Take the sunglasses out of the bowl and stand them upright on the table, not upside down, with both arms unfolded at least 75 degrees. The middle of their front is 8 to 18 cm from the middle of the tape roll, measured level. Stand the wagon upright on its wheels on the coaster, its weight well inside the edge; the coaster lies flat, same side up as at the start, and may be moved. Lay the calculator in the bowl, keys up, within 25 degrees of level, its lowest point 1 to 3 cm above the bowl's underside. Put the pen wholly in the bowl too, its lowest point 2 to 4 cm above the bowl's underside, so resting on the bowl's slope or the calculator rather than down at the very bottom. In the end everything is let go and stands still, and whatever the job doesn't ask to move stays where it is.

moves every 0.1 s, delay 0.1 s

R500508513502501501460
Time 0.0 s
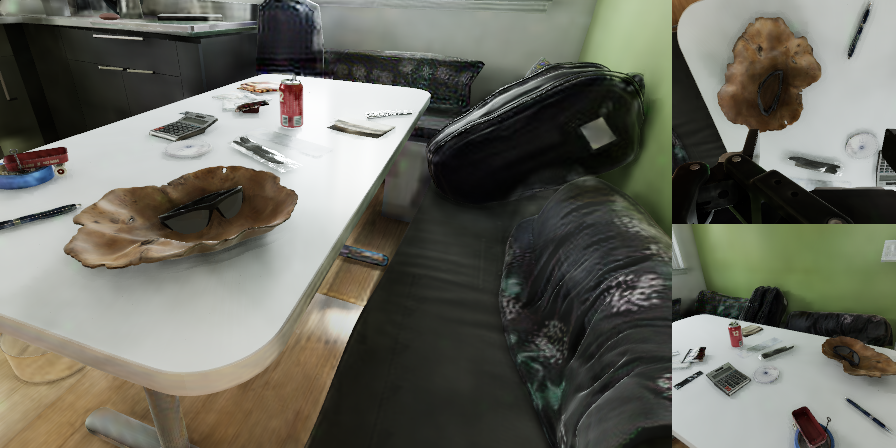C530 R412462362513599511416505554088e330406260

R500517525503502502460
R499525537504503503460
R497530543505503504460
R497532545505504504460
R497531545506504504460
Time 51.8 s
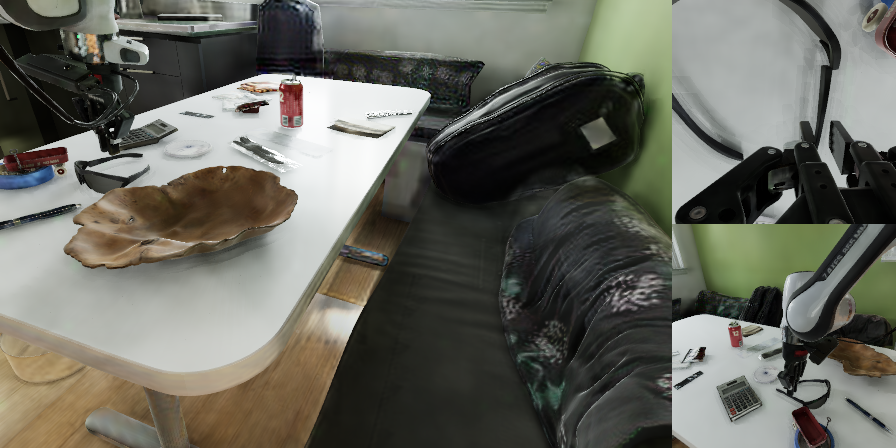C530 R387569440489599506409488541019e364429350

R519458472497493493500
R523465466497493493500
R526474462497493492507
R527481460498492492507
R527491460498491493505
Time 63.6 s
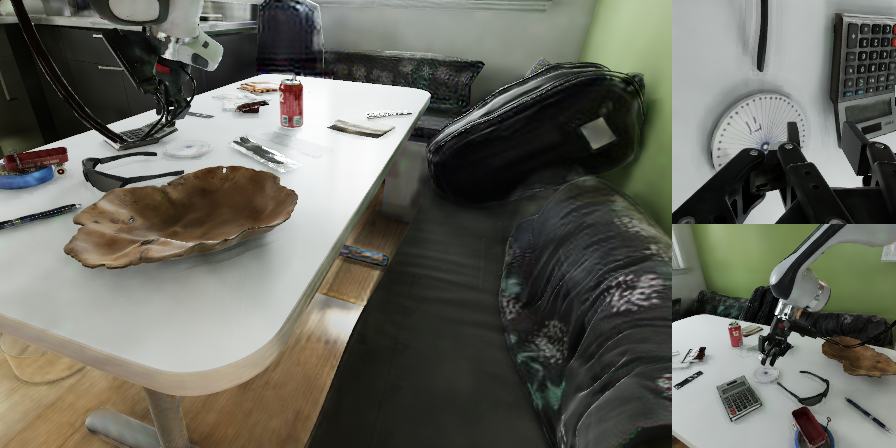C530 R406561466464587535439450562037e383443354

R503511533510499507500e522536506
R502509532510499508500
R504508524508500506500
R506509520507500505500
R505509517506500504500
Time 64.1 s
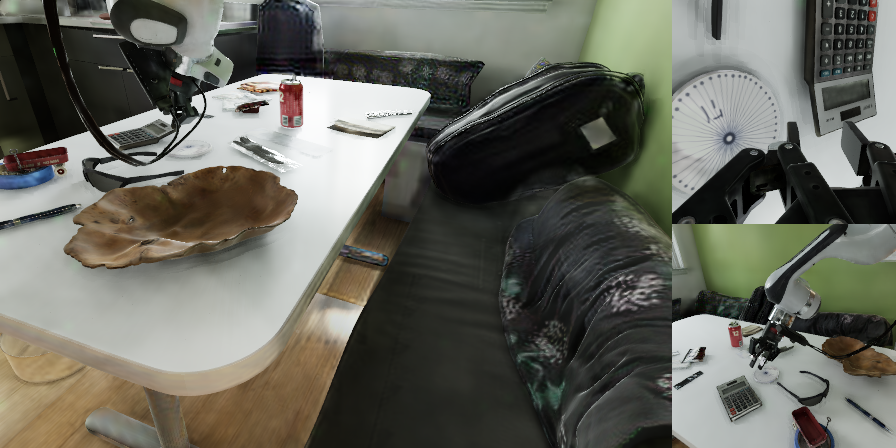C530 R405564476457580542444439557037e389453356

R503508516506500504500
R503508514505500503500
R504507513505500503500
R504507511505499503500
R504506511505499503500
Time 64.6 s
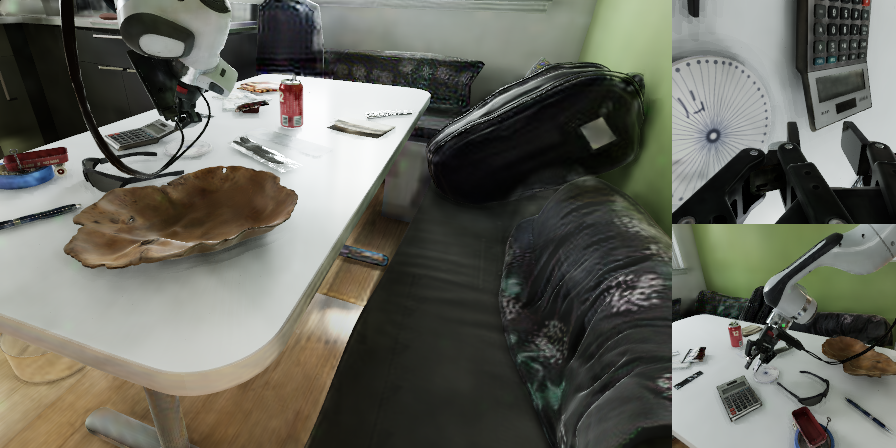C530 R404567481454576546447435554037e391460357

R505506510504500503500
R506505507504500502500
R506504504503500501500
R505503502
R505502501
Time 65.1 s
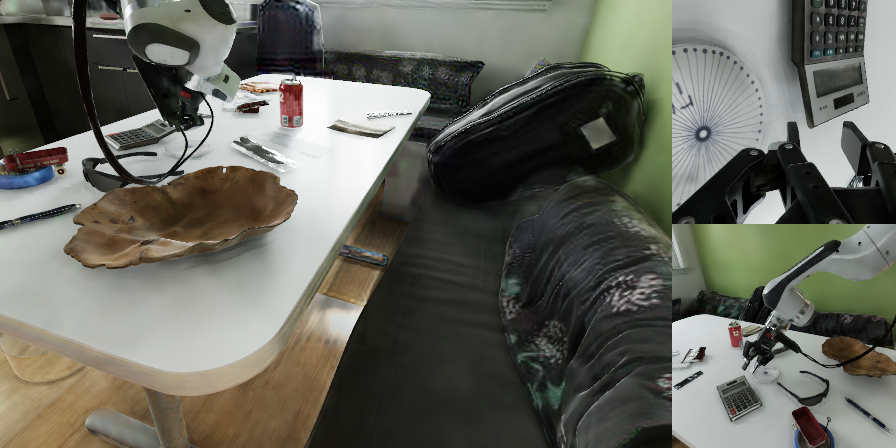C530 R404568484451573548449432552037e392464358

R505501501
R505502500
R504502499
R503502499
hold
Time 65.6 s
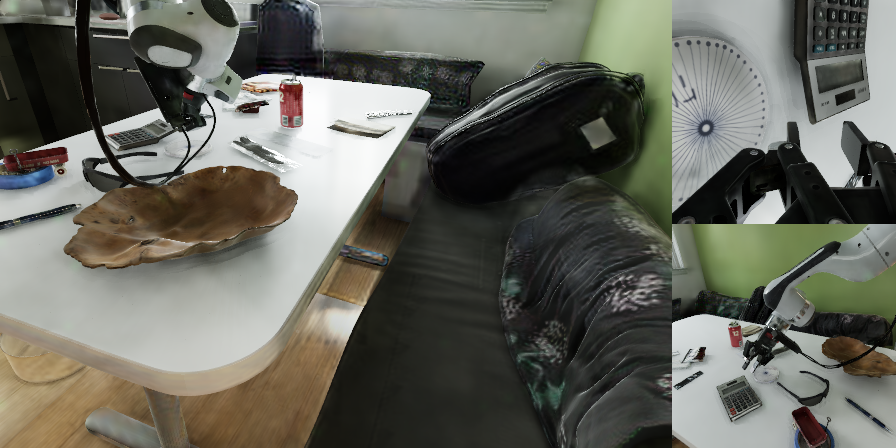C530 R405568484451572549449431551037e392465358

hold
hold
hold
hold
hold
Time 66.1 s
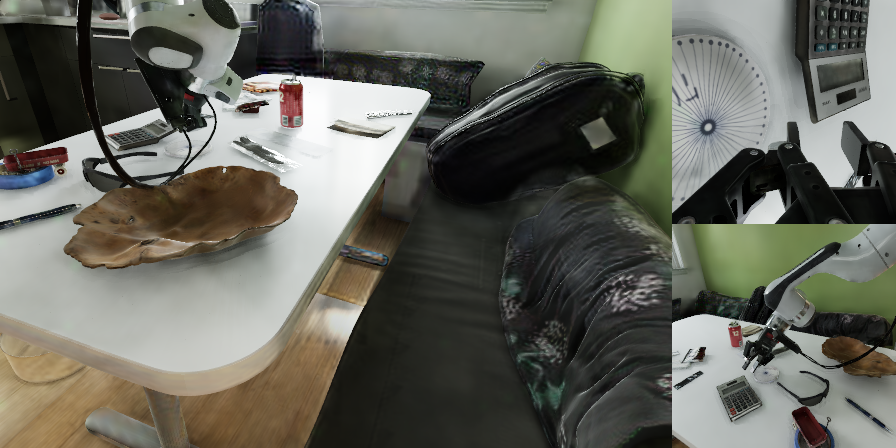C530 R405568484451572549449430551037e393466358

hold
R495506504500499500500
R489512508500498500500
R485516512
R484518514
R486516514
R489513513
R494509510
